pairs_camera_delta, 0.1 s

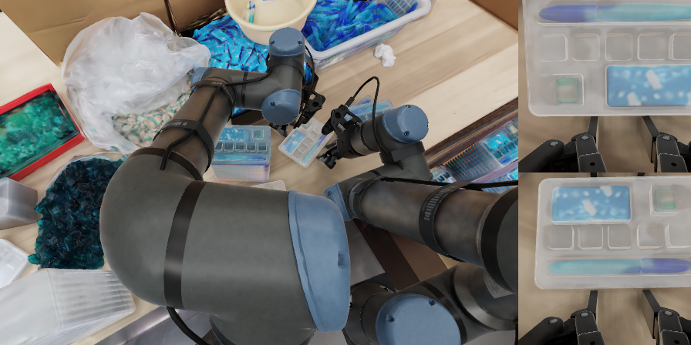R 194 -58 822, -30 11 95, 62 -74 28, 40. L 89 -134 854, 11 44 89, -62 73 -28, 40. Camera 760, 0 -36 -93

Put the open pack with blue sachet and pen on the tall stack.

R: rotation rx=+0.1 ry=+0.0 rz=+0.1 grip=-1 | L: position x=-6 y=-3 z=+1 rotation rx=-0.4 ry=+0.0 rz=+0.0 grip=+1
